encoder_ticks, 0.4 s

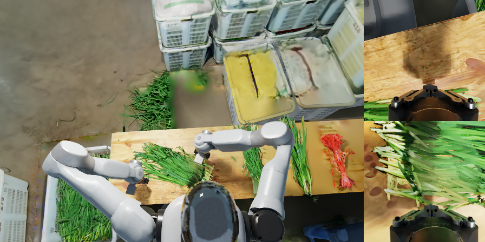R joints -153 -71 87 96 -3 -11 -56, 366 -32 11, 0 0 -100, 37 93 0, 0. L joints -54 -38 144 -123 53 -9 27, 213 306 9, -1 -1 -100, 19 98 -1, 0. Camera 22 51 1371, 40 3 -92, 2 -100 -2
303,1245,3033,3146,2016,1927,1415,0,1439,1618,3686,645,2653,1949,2355,0

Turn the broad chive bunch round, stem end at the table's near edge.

294,1261,3035,3179,2030,1854,1421,0,1427,1594,3683,679,2686,1905,2313,0
